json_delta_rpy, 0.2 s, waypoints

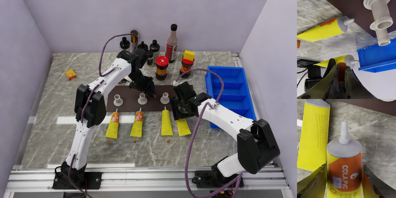R 274 -149 85, 44 14 -88, 25 -97 -3, 41. L 360 -22 127, -10 -36 -93, 82 -55 13, 11. Camera -181 1 957, 53 -1 -85, -1 -100 0

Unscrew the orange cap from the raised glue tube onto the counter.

{"right": {"position": {"x": -1.3, "y": -29.5, "z": -30.6}, "rotation": {"roll": -2.2, "pitch": 5.6, "yaw": -9.7}, "grip": 0.00}, "left": {"position": {"x": 2.7, "y": -5.0, "z": -3.9}, "rotation": {"roll": 3.5, "pitch": -2.2, "yaw": -1.9}, "grip": 0.00}}
